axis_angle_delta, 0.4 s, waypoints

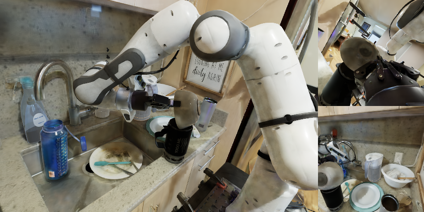R 343 36 445, -83 -54 12, -37 71 60, 5. Camera 30 502 687, 59 -69 -42, -71 -69 13

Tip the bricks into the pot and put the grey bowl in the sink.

position: 1.0 1.0 0.4; rotation: -0.47 0.88 0.07 7.7; gripper: 0.0
